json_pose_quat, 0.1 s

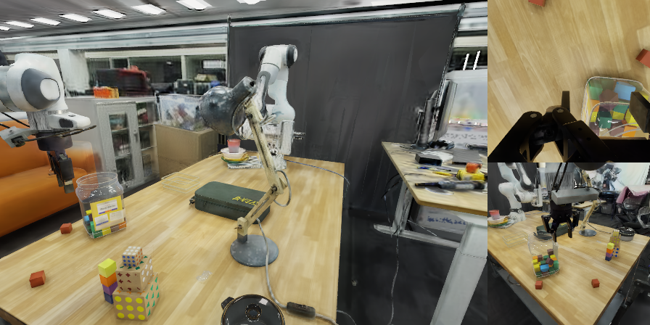R 463 268 205, 0 -1 -100, 22 98 -1, 62. Camera 155 -488 490, 83 46 -30, 49 -87 2
{"arm": {"position": [0.463, 0.268, 0.205], "rotation": [0.001, 0.109, 0.994, -0.007], "gripper": 0.062}}

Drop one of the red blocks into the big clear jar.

{"arm": {"position": [0.430, 0.252, 0.188], "rotation": [-0.002, 0.152, 0.988, -0.001], "gripper": 0.061}}
